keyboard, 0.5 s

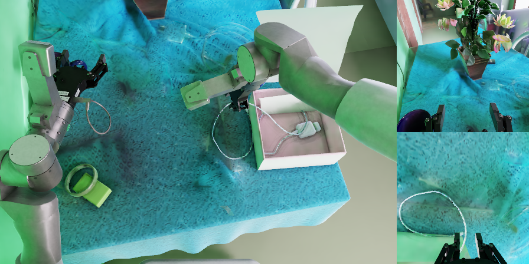R 77 756 404, -14 97 19, -31 -23 92, 24. L -240 602 419, 12 26 96, 99 2 -13, 70. Camera 860, 0 92 39, 100 0 0

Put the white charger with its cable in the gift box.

R> a3 f31 w6 x6
